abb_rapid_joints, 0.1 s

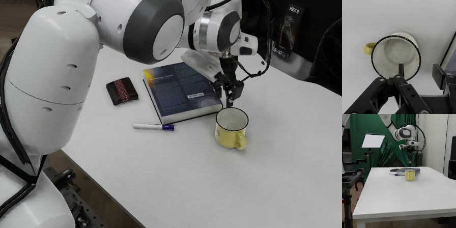R joints -3 33 12 -105 -20 133 32, 629 67 131, -3 -14 -99, 18 97 -14, 45. Camera -60 -417 938, 48 49 -72, 71 -70 0
MoveAbsJ [-2.9,32.9,12.3,-105.2,-19.6,133.5,32.3], vmax, fine, tool0;
g_MoveTo 44.8;

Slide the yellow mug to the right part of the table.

MoveAbsJ [-2.2,37.9,11.1,-104.3,-21.0,138.0,33.5], vmax, fine, tool0;
g_MoveTo 45.1;
